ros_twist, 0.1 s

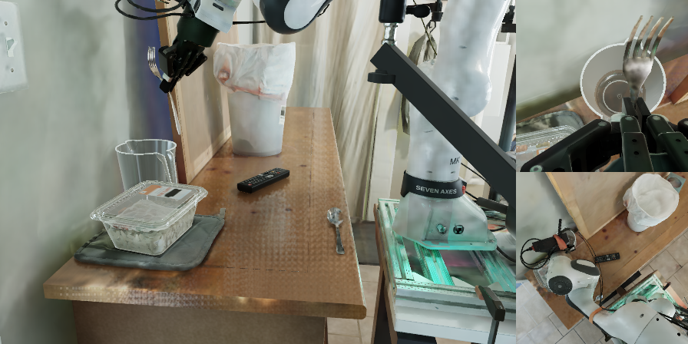R 563 140 259, 57 -12 -81, -30 -95 -7, 5. Camera 215 1003 356, 17 -94 -29, -98 -18 0

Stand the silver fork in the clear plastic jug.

twist: {linear: {x: 0.044, y: -0.033, z: 0.004}, angular: {x: -0.12, y: -0.12, z: 0.15}}
gripper: {position: 0.000}
